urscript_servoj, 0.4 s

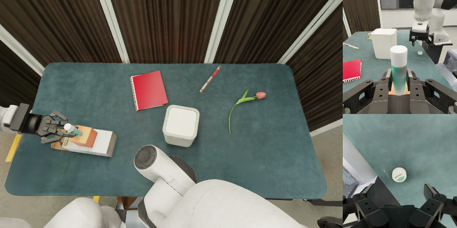R joints 17 -5 37 -164 0 142 -55, 173 -38 60, -14 -28 -95, 90 -44 -1, 85. L joints 52 16 -5 -128 -37 82 112, 336 369 194, -5 -94 -33, -100 5 0, 23. Camera 137 -22 863, 39 2 -92, 4 -100 0
servoj([0.2987, -0.0892, 0.6457, -2.8642, -0.0049, 2.4804, -0.9672]) # right
rq_move(1) # right
servoj([0.9041, 0.2837, -0.0882, -2.2421, -0.6537, 1.4340, 1.9481]) # left
rq_move(185) # left

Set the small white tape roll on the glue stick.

servoj([0.2960, -0.0875, 0.6457, -2.8657, -0.0053, 2.4825, -0.9672]) # right
servoj([0.9086, 0.2702, -0.0894, -2.2500, -0.6530, 1.4371, 1.9470]) # left
rq_move(254) # left
